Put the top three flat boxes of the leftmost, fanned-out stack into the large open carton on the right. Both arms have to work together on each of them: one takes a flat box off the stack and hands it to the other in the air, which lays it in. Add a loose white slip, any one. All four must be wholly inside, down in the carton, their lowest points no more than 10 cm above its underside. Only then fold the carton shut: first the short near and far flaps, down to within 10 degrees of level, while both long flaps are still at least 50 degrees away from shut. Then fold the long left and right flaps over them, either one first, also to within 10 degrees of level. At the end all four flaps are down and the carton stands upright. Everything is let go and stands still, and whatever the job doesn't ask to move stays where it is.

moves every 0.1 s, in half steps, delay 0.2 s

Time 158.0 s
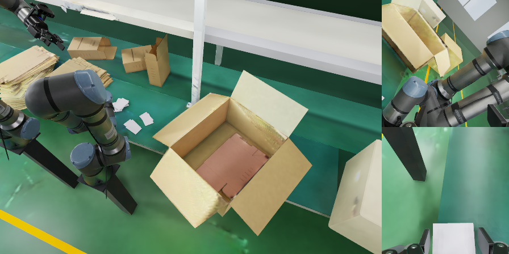C556 R363776444459591510525500597061 L352654466570532436476426437075

R500502500
R500502500
R500504500
hold
hold
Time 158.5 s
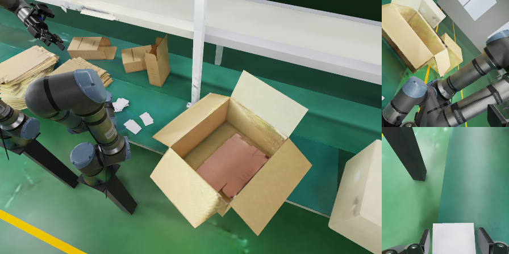C556 R363777444459591510525500597061 L352654466570532436476426437075

R500502500
R500502500
R500504500
hold
hold
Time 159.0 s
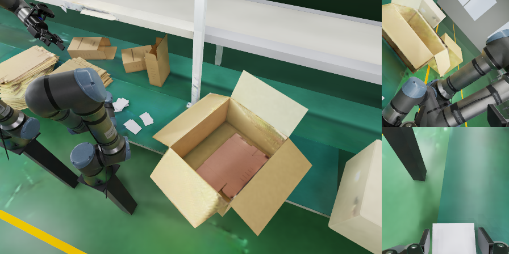C556 R363777444459591510525500597061 L352654466570532436476426437075

R500502500
R500502500
R500502500
R500504500
hold
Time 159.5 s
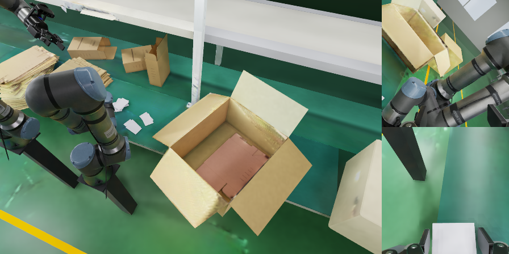C556 R363778444459591510525500597061 L352654466570532436476426437075

hold
R500502500
R500502500
R500502500
R500504500
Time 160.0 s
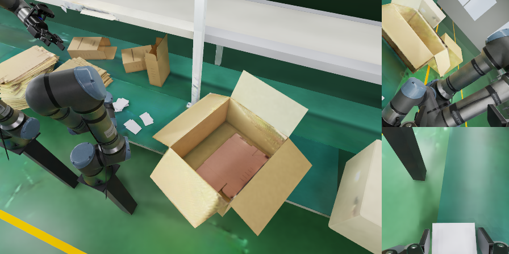C556 R363778444459591510525500597061 L352654466570532436476426437075

hold
hold
R500500500
hold
R500498500
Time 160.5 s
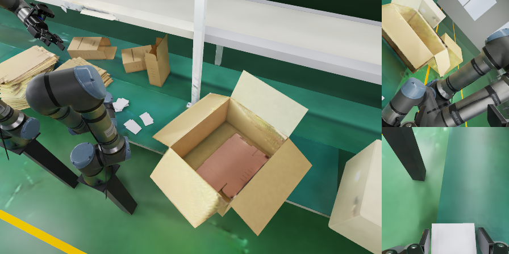C556 R363778445459591511525500597061 L352654466570532436476426437075

R500496500
R500494500
R499492503
R499492503
R499494503
R499496503
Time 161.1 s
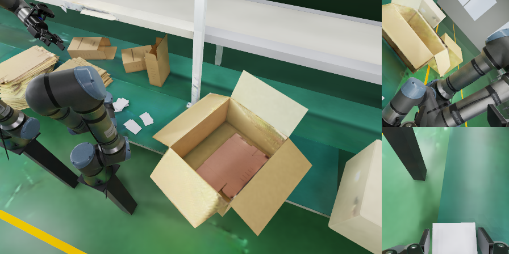C556 R363778444459591510525500597061 L352654466570532436476426437075

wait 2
R499500503
R500502500
R501504497
R501504497
R501504497
R503504497
R501504497
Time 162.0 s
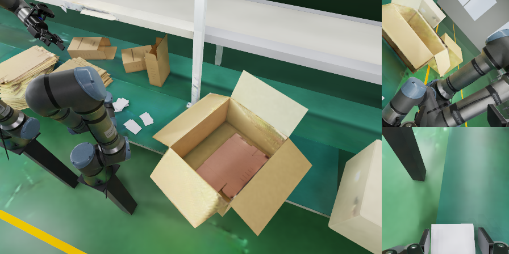C556 R363778445459591511525500597061 L352654466570532436476426437075

R501502497
hold
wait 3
R500500500500500500491
R500500500500500500491
R500500500500500500491
